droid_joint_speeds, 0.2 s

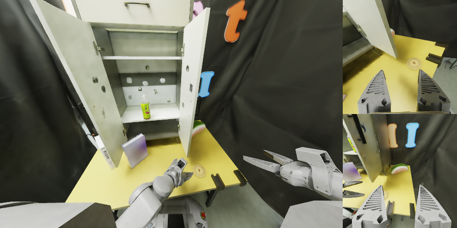R joints -124 -5 61 -150 28 -41 49, 194 -400 343, 84 22 -49, 25 -97 1, 119. L joints 90 20 40 -135 8 59 3, 257 -59 141, 66 -39 -65, -63 -76 -18, 119. Base. Camera -115 24 765, 86 0 -51, 0 -100 0

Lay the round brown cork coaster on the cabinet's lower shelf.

[0.00, 0.00, 0.00, 0.00, 0.00, 0.00, 0.00, 0.01, -0.06, 0.02, 0.07, 0.46, -0.03, -0.59, -0.02, 0.01, 0.000, 0.000, 0.00]
